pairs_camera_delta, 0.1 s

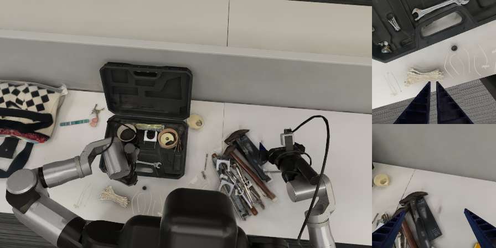R 343 70 1204, -16 -51 85, 98 -15 10, 103. L -242 226 1218, -4 40 91, 90 41 -15, 12. Camera 1355, 1 -35 -94

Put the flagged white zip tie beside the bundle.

L: position x=+33 y=+5 z=+4 rotation rx=+0.5 ry=+0.7 rz=+0.8
